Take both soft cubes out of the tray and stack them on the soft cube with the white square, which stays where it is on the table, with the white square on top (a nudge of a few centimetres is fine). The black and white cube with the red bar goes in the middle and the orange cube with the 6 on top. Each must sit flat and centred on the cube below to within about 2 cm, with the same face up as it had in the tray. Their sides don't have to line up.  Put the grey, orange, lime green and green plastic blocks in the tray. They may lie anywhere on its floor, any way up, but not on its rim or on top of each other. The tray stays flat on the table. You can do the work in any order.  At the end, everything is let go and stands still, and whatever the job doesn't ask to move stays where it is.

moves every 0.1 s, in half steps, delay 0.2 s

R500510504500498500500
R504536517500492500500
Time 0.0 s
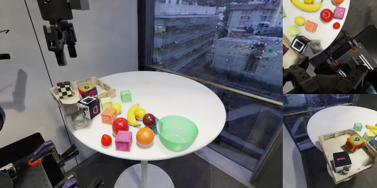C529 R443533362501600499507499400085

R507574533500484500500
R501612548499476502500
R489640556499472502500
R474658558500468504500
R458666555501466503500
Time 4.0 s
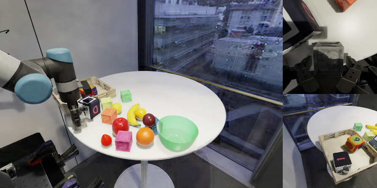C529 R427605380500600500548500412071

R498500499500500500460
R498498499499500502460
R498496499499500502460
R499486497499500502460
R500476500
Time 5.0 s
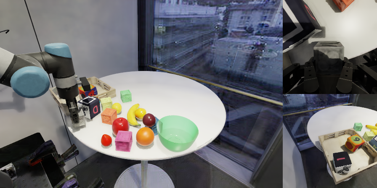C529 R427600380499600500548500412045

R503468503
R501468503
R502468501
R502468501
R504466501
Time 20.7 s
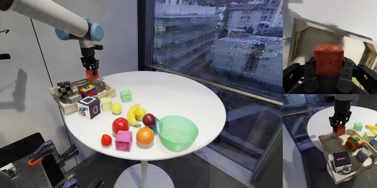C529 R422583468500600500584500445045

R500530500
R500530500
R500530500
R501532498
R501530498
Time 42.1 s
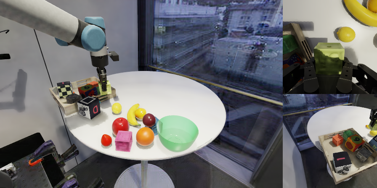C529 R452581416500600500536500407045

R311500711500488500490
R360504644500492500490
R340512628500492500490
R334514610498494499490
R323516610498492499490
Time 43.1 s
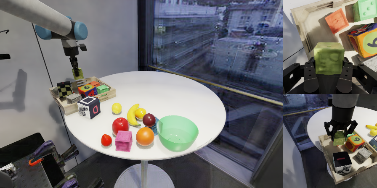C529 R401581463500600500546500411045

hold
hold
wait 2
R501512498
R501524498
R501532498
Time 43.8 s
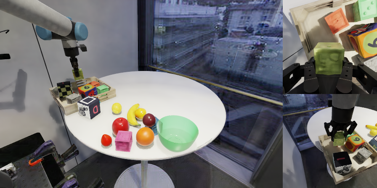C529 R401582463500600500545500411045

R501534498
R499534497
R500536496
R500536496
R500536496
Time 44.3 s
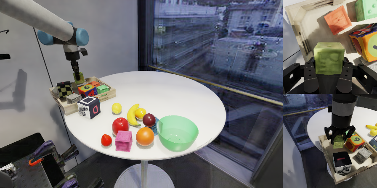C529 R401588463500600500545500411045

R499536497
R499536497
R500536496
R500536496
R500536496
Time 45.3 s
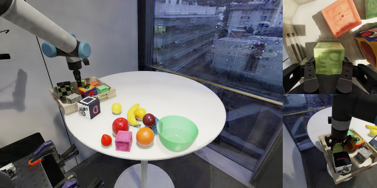C529 R401602463500600500545500411045

R500508496499500502520
R500506496499500502520
R499506497499500502520
R499504497500500500514
R499494497
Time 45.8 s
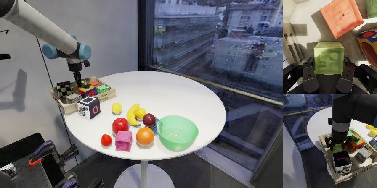C529 R401604463500600500545500411063

R499480497
R498468499
R500464500
R501462503
R501460503
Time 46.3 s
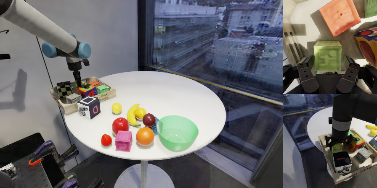C529 R401601462500600500545500411065

R500458504500500500520
R500458504500500500520
R500460504503500499519
R501460503503500499507
R499470502
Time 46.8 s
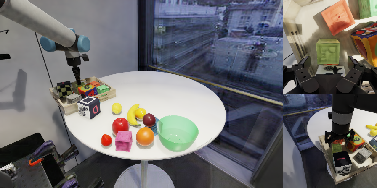C529 R401595462499600499545499411082

R499482502
R499490502
R501490503
R501490503
R499494502
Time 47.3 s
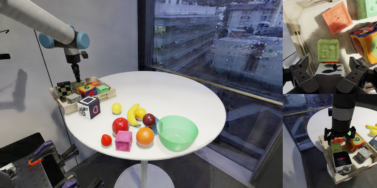C529 R401591462500600499545499411085

hold
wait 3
R462492481
R392480442
R363478420
R410486444
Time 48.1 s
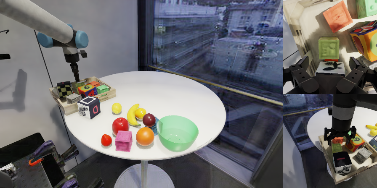C529 R397589460500600500545500411085

R473498481
hold
R499504497
R499504497
R501504498
R501504498
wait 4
R501510498
R501518498500504500500
R501526498
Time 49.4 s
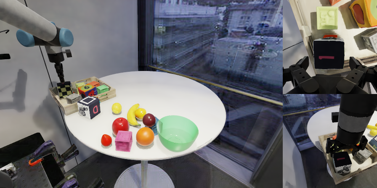C529 R383587452500600500545500411085

R501526498
R501526498
R500526500
R502526501
R500526500
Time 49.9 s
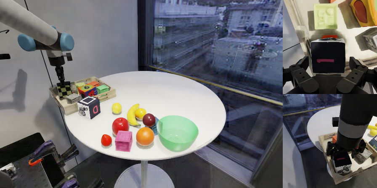C529 R383592452500600500544500410085

R500524500
R500522500
R500516500
R501510498
R500506500500500500460
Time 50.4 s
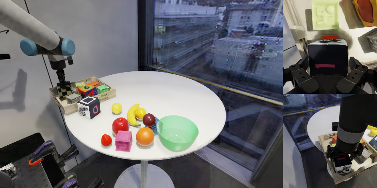C529 R383597452500600500544500410085

R500504500500500500460
R500502500500500500460
R500500500500500500460
R500500500500500500460
R500498500500500500460
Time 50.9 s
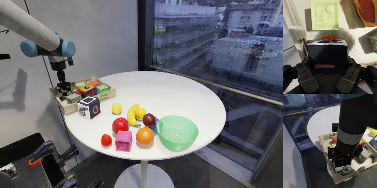C529 R383598452500600500544500410068

R500486500
R500474500
R500464500
R499460502
R501460503
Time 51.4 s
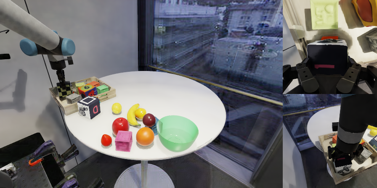C529 R383596451500600500544500410068

R500458504
R500458504
R500456506
R500456504
R500456504
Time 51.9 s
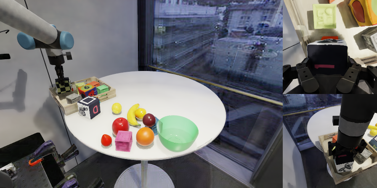C529 R383589451500600499544499410068

R500456504502508501490
R500456504502516501490
R502456505503516499490
R500456504503508499490
R502456505
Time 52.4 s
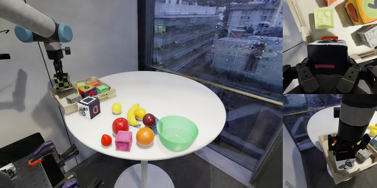C529 R383581451499600499537499407068

R500456504
R500466504
R500478504
R500488504
R500488504
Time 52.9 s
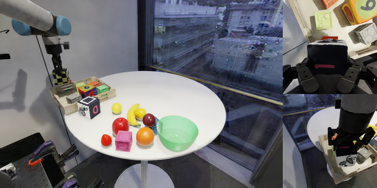C529 R383576451500600499537499407068

R500488504
R499492502
hold
hold
hold
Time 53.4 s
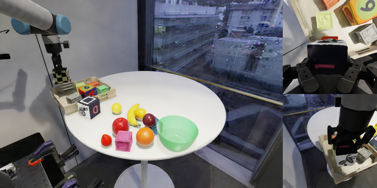C529 R383574452500600500537500407068

hold
R527496487500510500490
R592492445500542500490
R665488385500580500490
R704492329500610500490
R690498305500618500490
R647508316500606500490
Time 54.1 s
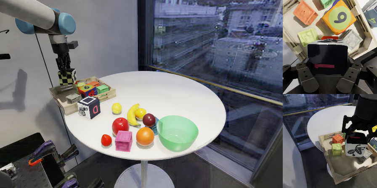C529 R402573439500600500506500400068

R588510371500574500490
R537508437499534502490
R506504483497508501490
R499504497
R501506498
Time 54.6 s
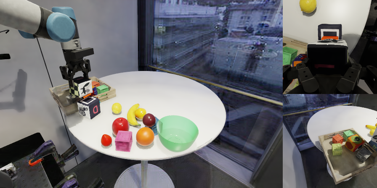C529 R426573410500600501448500415068

R501506498
R501506498
R501504498
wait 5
R507502494
R515502489
R523502485
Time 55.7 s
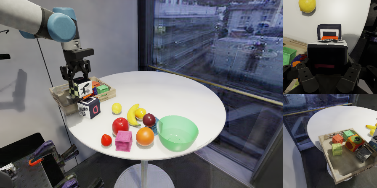C529 R426573409500600500448500414068

R523500485
R522500487
R520500486
R520502486
R519506488
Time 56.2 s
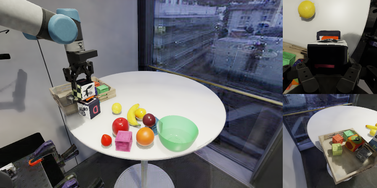C529 R431574406499600499448499414068

R513504494
R505506498
R500512500
R500510500
R502506501
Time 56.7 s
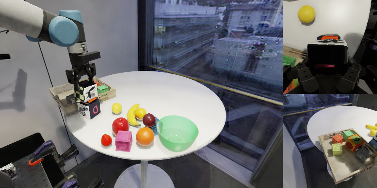C529 R434576404500600499448499414068

R500504500
R500504500503500499517
R500502500503500499517
R500498500500500500517
R499498502500500500512
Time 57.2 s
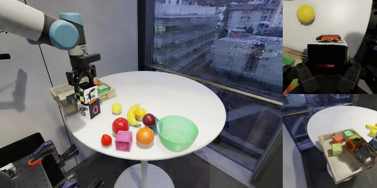C529 R434578404500600500448500414070

R501488503
R501480503
R500472500
R500470500
R501468503
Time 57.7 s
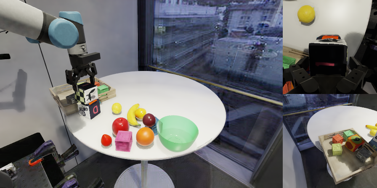C529 R434576404500600500448500414085

R501468503
R501478503
R501488503
R501494503
R501494503
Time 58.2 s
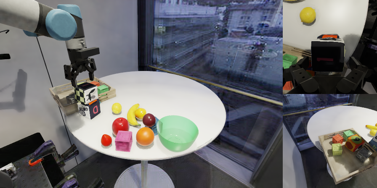C529 R434571404500600500448500414085

R501494503
R501494503
R501496503
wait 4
R495498519500502500500
R484498571500506500500
R464504634500510500500
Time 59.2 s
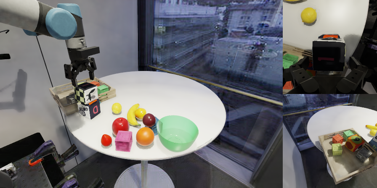C529 R434570405500600500448500415085

R440514676500514500500
R427522671500514500500
R438522624500510500500
R469514559
R492508516
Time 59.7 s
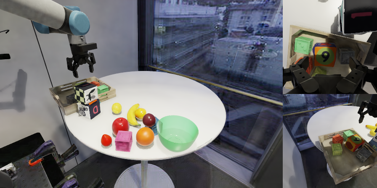C529 R423572435500600501441500419085

hold
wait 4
R502532501
R502584501
R499606497
R498572495
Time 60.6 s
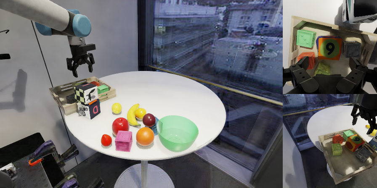C529 R421576440500600501440501420085

R500524496
R499504497
R499504497
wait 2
R500514496
R500524494497496501500
R500532496
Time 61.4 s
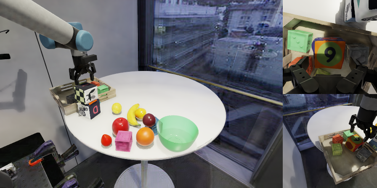C529 R421587440500600501440501420085

R501534498
R501534498
R501534498
R501530498
R501526498
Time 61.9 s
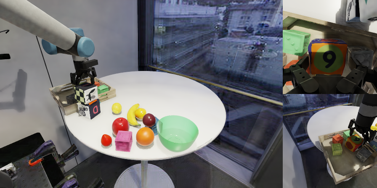C529 R421594439500600500442500419085

R501516498
R501510498
R501506498500500500460
R501504498500500500460
R501502498500500500460
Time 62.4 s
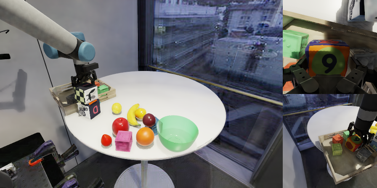C529 R421598439500600500442500419084

R501500498500500500460
R500500500500500500460
R498498499500500500460
R498486499500500500460
R500474500
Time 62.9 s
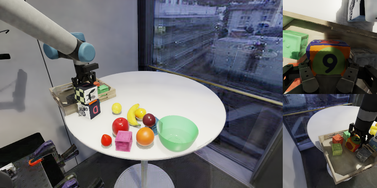C529 R421598439500600500442500419063

R500466500
R501464503
R501462503
R502460505
R500460504
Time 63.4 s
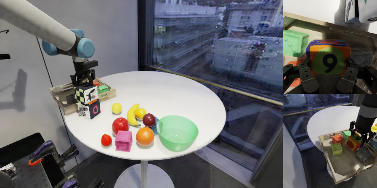C529 R420594438499600499442499419063

R500460504
R501460503
R503460503
R502460505
R500460504
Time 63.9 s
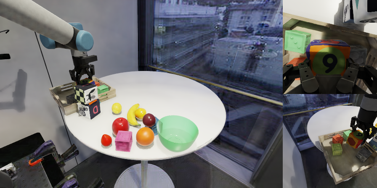C529 R420587438499600499442499419063

R500458504
R501458503
R500458504
R501460503
R500460504
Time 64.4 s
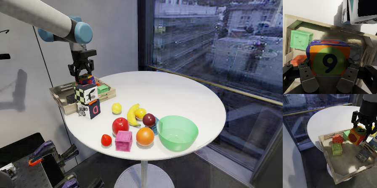C529 R421580439499600499442499419063

R501460503
R500460504
R501458503
R500458504
R501458503
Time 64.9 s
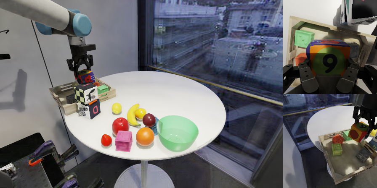C529 R421573439499600499442499419063

R501460503
R501460503
R499460502
R501458503
R499458502
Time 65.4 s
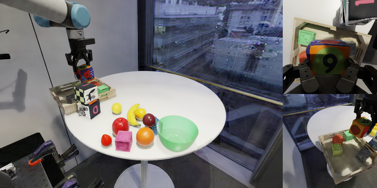C529 R421566439499600499442499419063

R500458504
R499460502
R501460503
R499470502
R501480503
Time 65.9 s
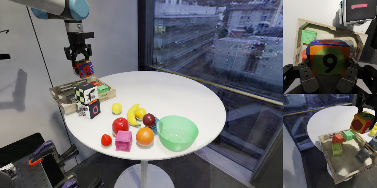C529 R421559439499600499442499419063

R499490502
R499490502
R499490502
R499490502
R499492502
R499496502
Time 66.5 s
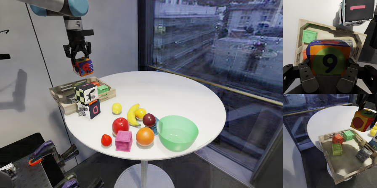C529 R421557439499600499442499419063

hold
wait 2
R512494462
R533486378500494500490
R542488304500490500490
R528498318500490500490
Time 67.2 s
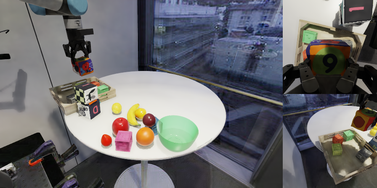C529 R422556435500600500442500419062

R510504401
R502504473
R501504498
R501504498
R501504498
